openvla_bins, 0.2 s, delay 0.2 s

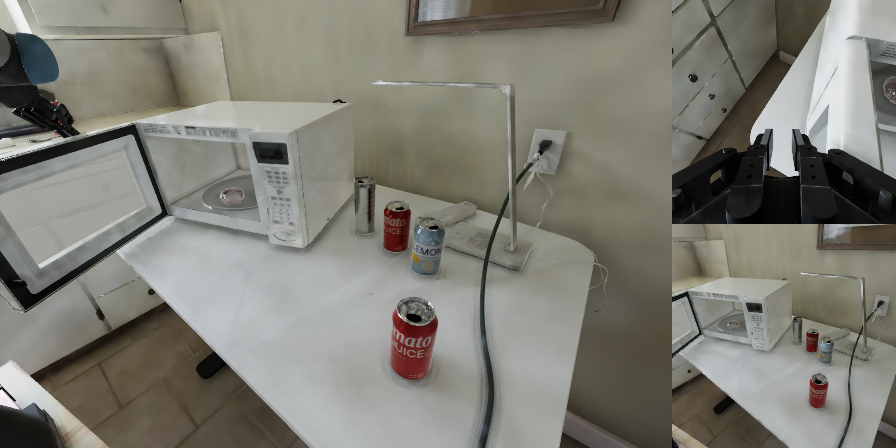R -662 -225 749, 14 46 88, 98 5 -19, 19. Camera 455, -5 -87 -50

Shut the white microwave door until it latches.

137 129 125 128 128 128 0
